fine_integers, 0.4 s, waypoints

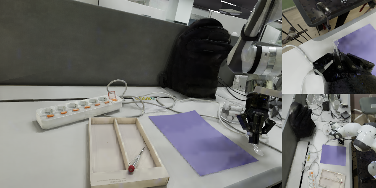R 338 -325 42, -45 30 -84, 53 85 2, 11. Camera 78 330 350, 80 -48 -36, -45 -88 18
33840,-32526,4241,-7137,-24892,-2342,1102

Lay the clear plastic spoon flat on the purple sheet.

37258,-27811,5349,-2168,-25422,-590,0
